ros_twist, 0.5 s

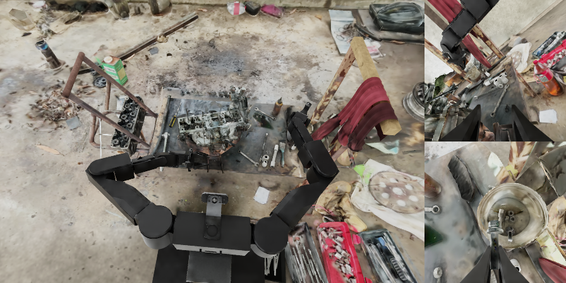R 652 -430 155, 48 -28 -83, -50 -87 0, 7. L 359 55 176, 8 -99 -8, -75 -1 -66, 33. Camera -180 -4 1205, 54 4 -84, 9 -100 1

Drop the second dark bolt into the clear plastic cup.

right_twist: {linear: {x: 0.039, y: -0.047, z: -0.042}, angular: {x: -0.02, y: -0.04, z: -0.11}}
right_gripper: {position: 0.000}
left_twist: {linear: {x: -0.001, y: 0.013, z: 0.001}, angular: {x: 0.00, y: 0.00, z: 0.00}}
left_gripper: {position: 0.034}
